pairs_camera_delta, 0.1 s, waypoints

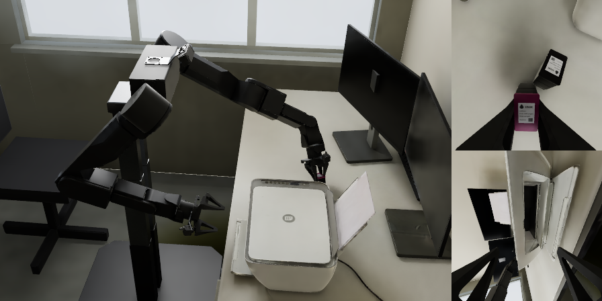R -27 229 1757, 96 26 5, -24 79 57, 98. L 374 115 2097, 20 98 7, -93 21 -29, 29. Base. Camera 1310, 0 -83 -56

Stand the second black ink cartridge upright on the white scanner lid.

R: position x=+0 y=+0 z=+0 rotation rx=+0.0 ry=-0.1 rz=+0.1 grip=+1 | L: grip=-6 | base forward=+0 left=+0 turn_left=+0.0
